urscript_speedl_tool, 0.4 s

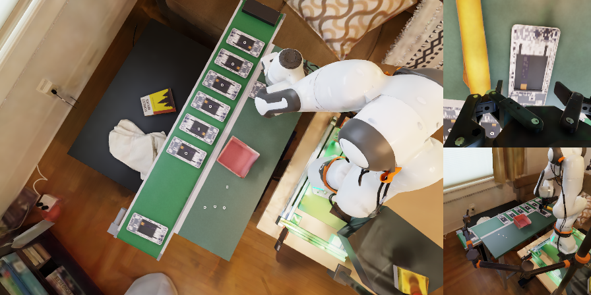R 203 1082 346, 1 100 2, -39 2 -92, 89. Camera 1407, 0 100 10, 100 0 0

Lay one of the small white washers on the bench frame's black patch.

speedl(in_tool([0.002, 0.128, -0.057, 0.00, 0.01, 0.01]), a=5)
rq_move(158)
